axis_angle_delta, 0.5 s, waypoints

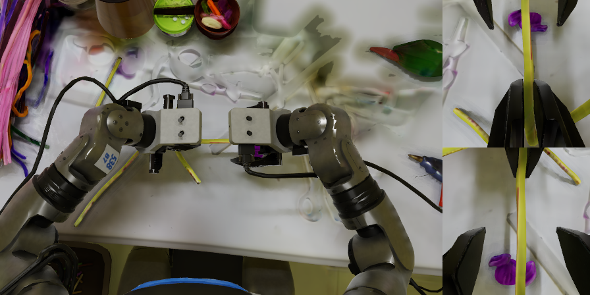R 253 -53 71, -2 66 -75, 100 2 -1, 59. L 253 13 66, -3 -68 -73, -100 1 2, 7. Camera 151 2 795, 12 -4 -99, 0 -100 4

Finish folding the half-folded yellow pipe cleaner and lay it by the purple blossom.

right position: -1.0 -6.0 -1.0; rotation: -0.16 -0.67 -0.73 0.6; gripper: 6.0
left position: 0.1 0.1 0.0; rotation: -0.03 -0.08 1.00 0.7; gripper: 0.0
